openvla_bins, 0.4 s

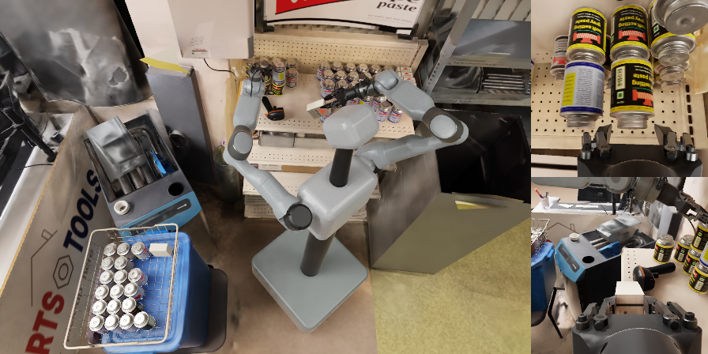R 267 -343 1721, -81 21 55, 8 -89 46, 39. L -9 -571 1861, 16 -58 80, -98 -15 9, 63. Camera 1503, 0 -51 -86

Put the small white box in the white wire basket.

128 128 128 128 128 128 0 126 151 103 129 133 134 183
